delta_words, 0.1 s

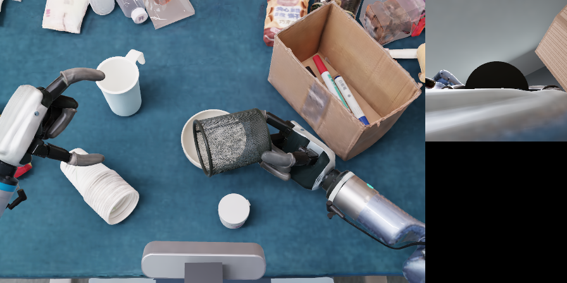R 73 678 321, -71 -71 5, -30 37 88, 82, tips -18 80 132, -30 151 144, -34 76 91, -46 75 79, -60 76 58. L -159 611 316, 96 24 11, 5 -60 80, 103, tips 7 69 136, 16 163 136, 25 79 87, 42 76 78, 55 79 64. Camera 859, 1 91 42, 100 -1 0

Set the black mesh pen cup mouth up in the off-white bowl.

R left 15 up 6 away 10 tipnear 3 ccw 1 tipleft 4 close 45t500500500i500500500 L right 33 up 3 away 2 tipaway 1 cw 3 tipright 5
